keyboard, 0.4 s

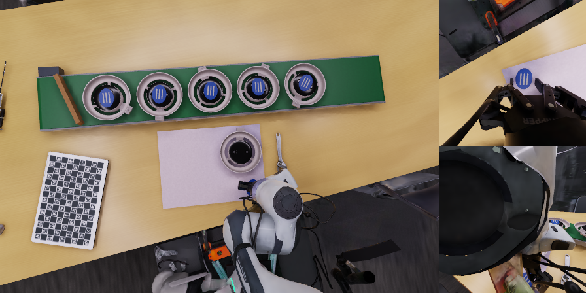R 204 879 -92, 1 100 0, -97 1 22, 62. Camera 893, 9 99 6, 100 -9 0

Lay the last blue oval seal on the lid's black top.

> a1 w2
